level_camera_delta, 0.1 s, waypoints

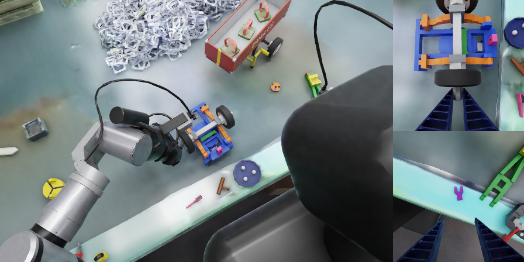R 401 826 318, -19 97 13, 63 1 78, 54. L -51 836 269, 42 86 27, 55 -1 -83, 17. Camera 918, 0 94 35, 100 0 0

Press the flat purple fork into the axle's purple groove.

R500514502501506504472 L500500500500500500483
